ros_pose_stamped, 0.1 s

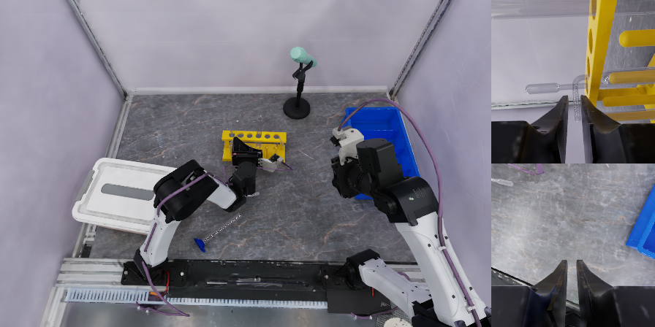R 200 -216 265, 64 30 -71, 42 -91 0, 11. L 427 59 109, 100 0 -5, -5 1 -100, 12. Camera -154 -13 967, 50 4 -87, 3 -100 -4
right_pose: {position: {x: 0.1999, y: -0.2163, z: 0.2651}, orientation: {x: -0.903, y: -0.200, z: -0.371, w: 0.084}}
right_gripper: {position: 0.0107}
left_pose: {position: {x: 0.4269, y: 0.0586, z: 0.1091}, orientation: {x: -0.509, y: 0.515, z: -0.487, w: 0.488}}
left_gripper: {position: 0.0116}

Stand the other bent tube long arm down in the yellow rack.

right_pose: {position: {x: 0.1997, y: -0.2164, z: 0.2650}, orientation: {x: -0.903, y: -0.200, z: -0.371, w: 0.085}}
right_gripper: {position: 0.0112}
left_pose: {position: {x: 0.4229, y: 0.0586, z: 0.1095}, orientation: {x: -0.509, y: 0.514, z: -0.488, w: 0.488}}
